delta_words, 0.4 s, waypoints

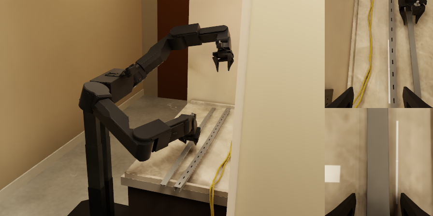R 140 781 1646, 16 86 48, 95 0 -32, 49. L 316 470 1878, -7 76 -65, -93 19 32, 54. Base. Camera 805, 0 34 94, 100 0 0

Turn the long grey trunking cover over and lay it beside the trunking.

R left 7 up 36 near 5 tipleft 1 open 2 L right 0 tipaway 0 open 1 B500500500
